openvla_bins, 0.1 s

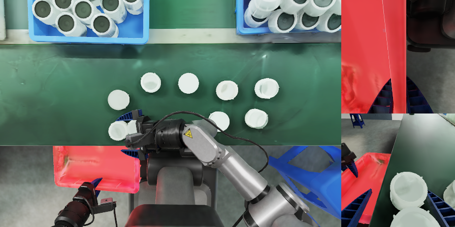R -165 75 728, -88 7 46, -13 -99 -9, 102. L -298 288 885, 19 -36 91, 6 93 35, 17. Camera 732, 0 9 -100

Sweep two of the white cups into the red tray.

114 139 128 128 129 129 255 128 128 128 128 128 128 0
